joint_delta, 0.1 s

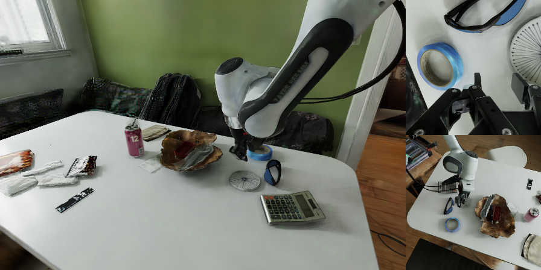R joints 39 39 -30 -109 -11 145 18, 625 42 74, 8 -42 -91, -9 90 -42, 44. Camera 247 561 453, 69 -58 -44, -65 -76 -2

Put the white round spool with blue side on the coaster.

R369481581513591514379499
